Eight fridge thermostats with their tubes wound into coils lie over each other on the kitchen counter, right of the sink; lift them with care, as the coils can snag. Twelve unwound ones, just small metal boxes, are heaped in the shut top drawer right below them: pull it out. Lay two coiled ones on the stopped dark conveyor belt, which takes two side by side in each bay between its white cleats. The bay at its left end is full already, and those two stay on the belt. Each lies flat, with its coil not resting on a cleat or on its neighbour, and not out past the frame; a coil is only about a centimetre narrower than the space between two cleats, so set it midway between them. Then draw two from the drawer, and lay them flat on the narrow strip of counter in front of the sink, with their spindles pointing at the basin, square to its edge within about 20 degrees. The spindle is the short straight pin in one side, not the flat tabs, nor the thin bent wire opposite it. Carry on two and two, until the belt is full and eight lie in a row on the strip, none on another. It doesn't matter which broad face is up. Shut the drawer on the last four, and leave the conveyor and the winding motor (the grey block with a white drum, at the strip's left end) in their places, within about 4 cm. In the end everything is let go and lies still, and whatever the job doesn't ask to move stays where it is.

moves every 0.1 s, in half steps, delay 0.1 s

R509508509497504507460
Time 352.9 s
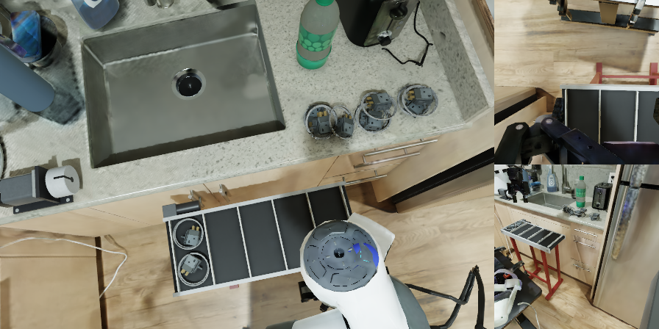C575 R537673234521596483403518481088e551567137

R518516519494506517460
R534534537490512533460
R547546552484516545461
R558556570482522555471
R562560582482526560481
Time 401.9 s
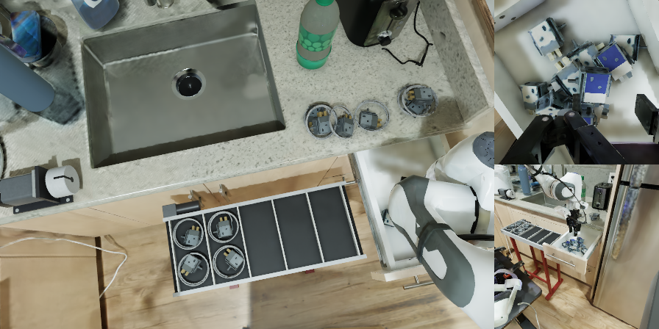C575 R594723283506599492406509532058e566588194

R522546499499510488500
R522540501500506489500
R517536501500504489500
R514528502500502489500
R514522502500500491500
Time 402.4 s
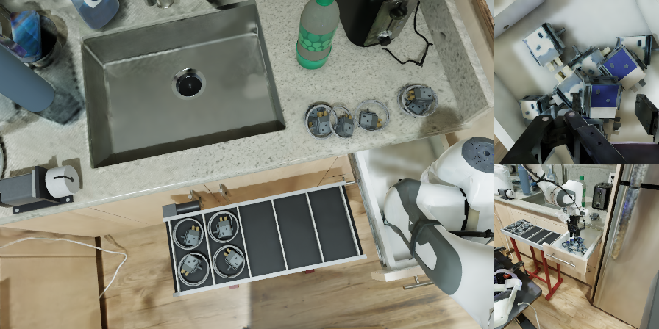C575 R596731282507599491407510536058e566592198

R512512503500500491500
R514506504501500492500
R511502505501500492500
R512500503501500492500
R512500503501500492500
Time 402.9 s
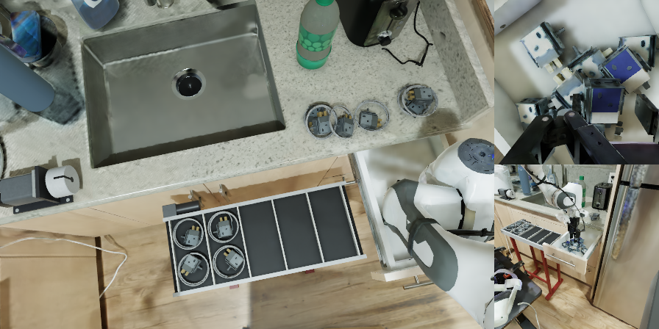C575 R596733282507599490407510536058e567594199

R512500503501500492500
R508500501501502492500
R504502500501502494500
hold
hold
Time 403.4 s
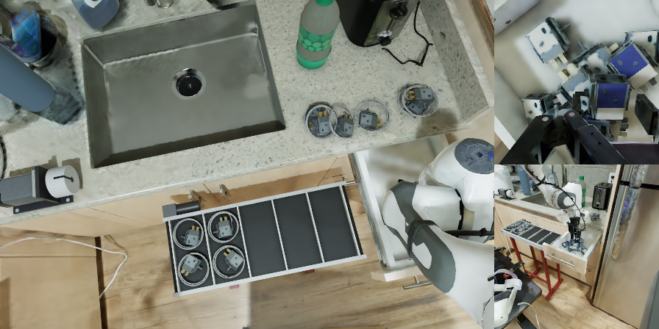C575 R597733283511599491408513536058e566594200

hold
hold
hold
hold
hold
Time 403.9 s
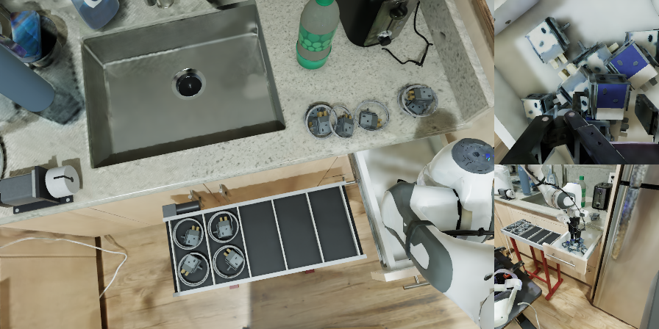C575 R598733282511599491408514536058e566594200

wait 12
R498496499500500500460
R498496499500500500460
R498496499500500500460
R498498499500500500460
R498498499500500500464
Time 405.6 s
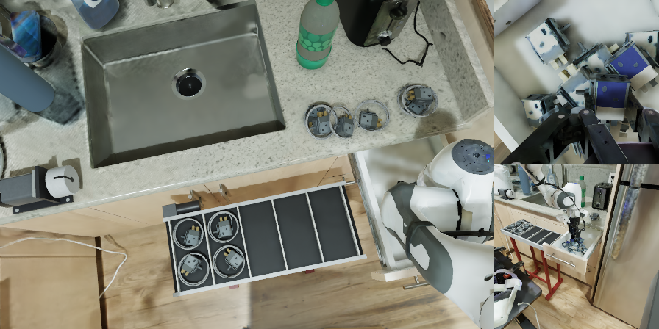C575 R597733282511599491408514536036e566594200

R500498500500500500464
R499482502500500500464
R497464501
R495438502
R492418499
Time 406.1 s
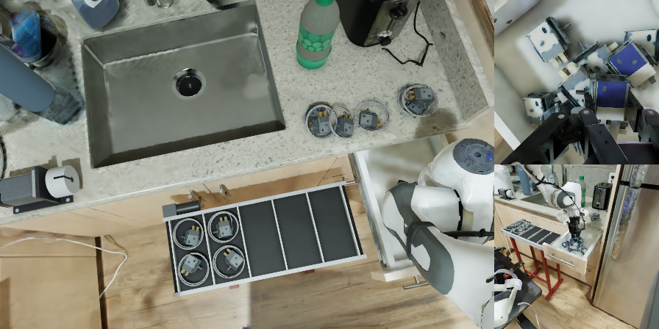C575 R597731283512599492408514537036e566593199

R460422495497490503490
R431432493497478507490
R385450492495464511490
R355462492494452513490
R335468492496446514490
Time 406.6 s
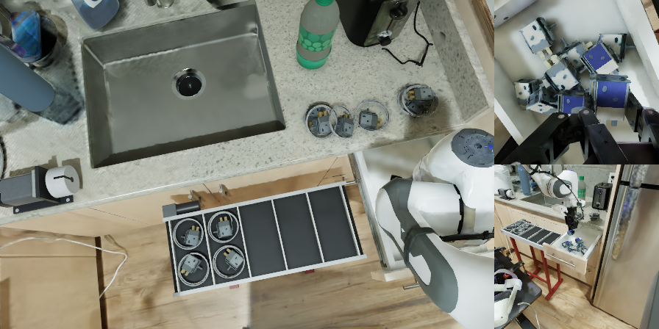C575 R587719284510599494404511527036e563586193

R330468494496444514490
R330466492498442514490
R334464494498442514490
R334464494500442515490
R333464495500444515490
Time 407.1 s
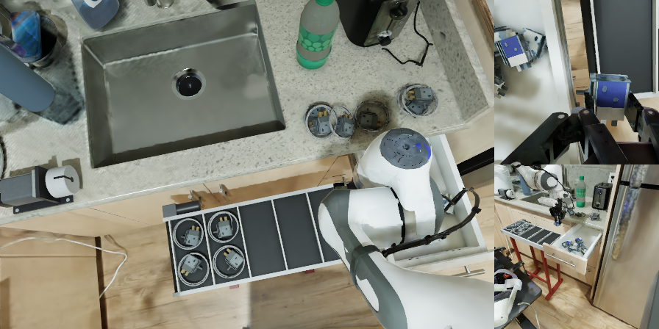C575 R553714285505600497401504491036e556582188

R331466496500444515490
R330466498500444515490
R329466500500444515490
R329466505502444514490
R329466511502444514490
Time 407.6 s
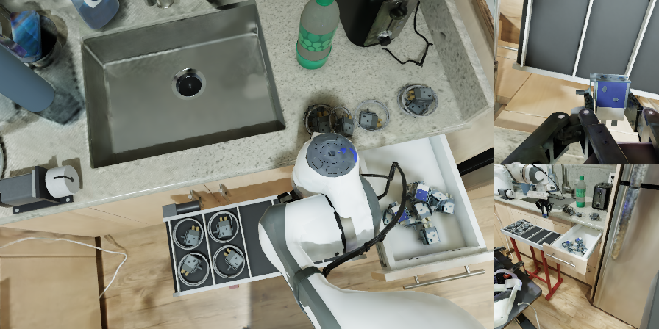C575 R518708283499600501412499452036e549581186

R327470515502444514490
R324474520502444514490
R323480524502442514490
R322486530503442512490
R323490533503442512490
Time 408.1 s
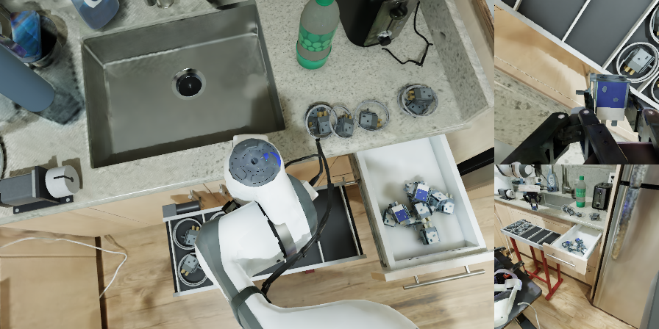C575 R488701283492600505432498427036e543582187

R323494537507442510490
R322496541507442510490
R321498543507442508490
R320500544507444508490
R319502546510444507490
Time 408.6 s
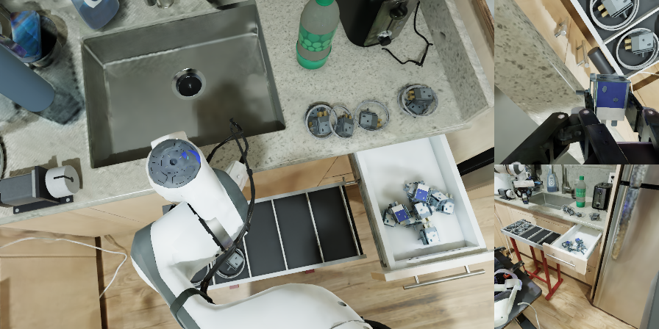C575 R452698285484598508466502406036e533591195

R319502546510444507490
R319504548510444507490
R319504548510444507490
R329506548511448505490
R340508549511452505490
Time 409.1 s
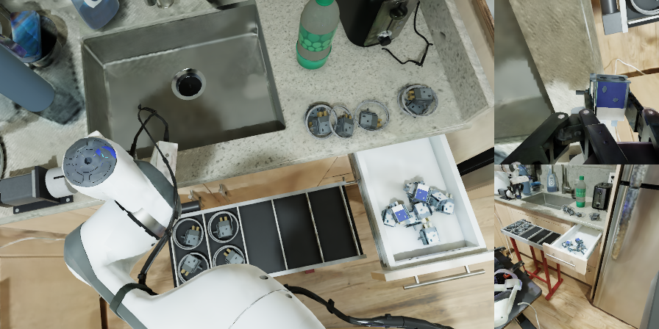C575 R420695287478597510501511401036e520606201

R374526547508462506490
R402544544506472505490
R444564541503484503490
R473576536501492503490
R491572531
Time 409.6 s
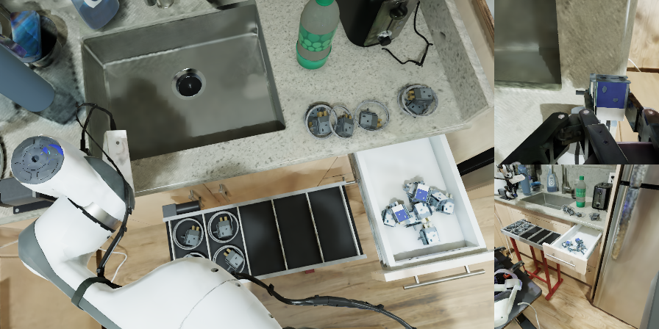C575 R402698290475596511518515403036e507623203

R499562528
R498538523
R495522522
R494512519
R494510519
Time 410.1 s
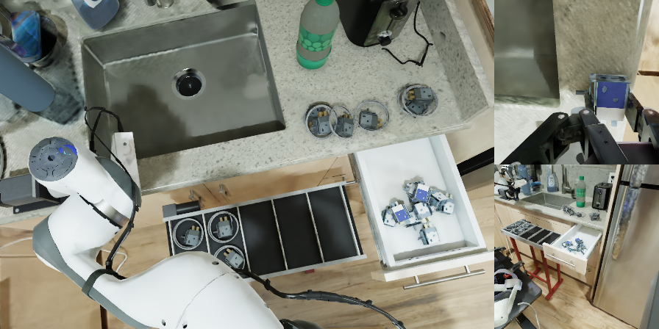C575 R402706291476596510518514403036e506630204

R494512517
R495514515
R497512516
R497504516
R498496514
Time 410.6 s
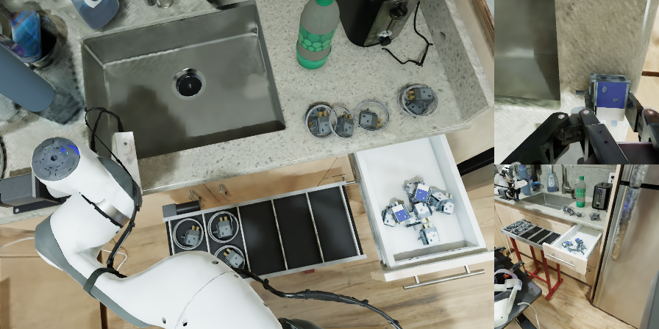C575 R402708292475596510519515403036e505632204

R499490508
R499492502
R501494498
R502498495
R502500495
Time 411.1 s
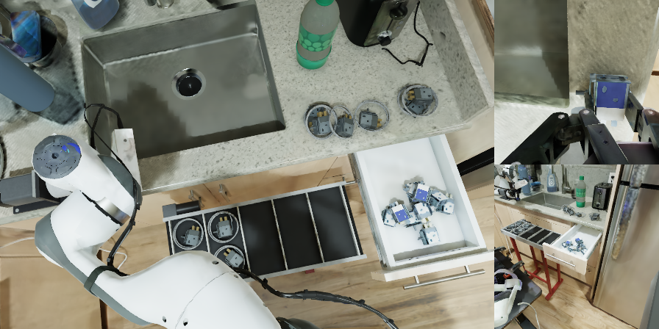C575 R401707294474596511519517403036e504634204

R503502493
R502502495
R502500495
R502500496
R502500496
hold
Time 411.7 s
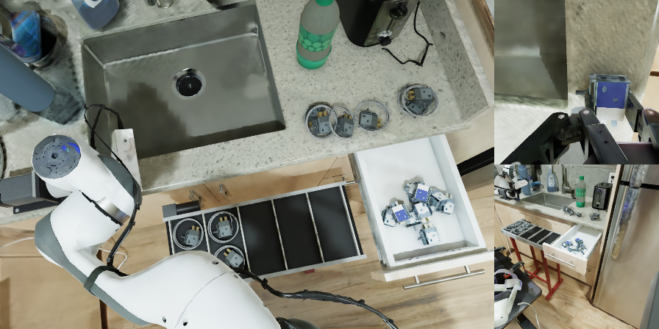C575 R402708294474596511519516403036e504634204

hold
hold
R502502496505500494490
R501508494508500486490
R503508493513502482490
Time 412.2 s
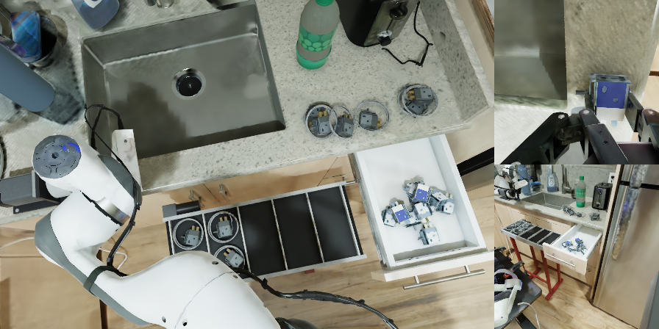C575 R402708293475596511519516403036e504634204

R502506496515504481490
R504502502511504485490
R506502505509504489490
R509500510505504494516
R510500513507504494516
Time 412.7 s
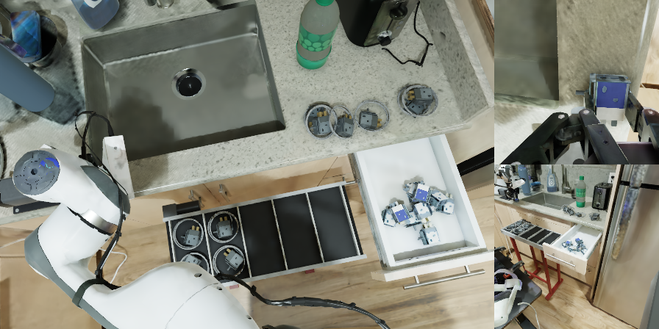C575 R401709291482597515522518404036e501634201

R510500513506504496516
R508500512506504496510
R506478505503504497500
R504456500
R526432492498506499500
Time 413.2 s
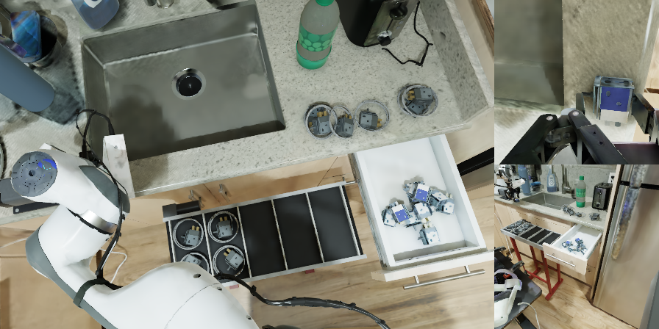C575 R402708293484597517520521404052e502632202

R549418484496510500500
R599442474491518500500
R641470464485524500500
R674496453482530501500
R692512443481534503500
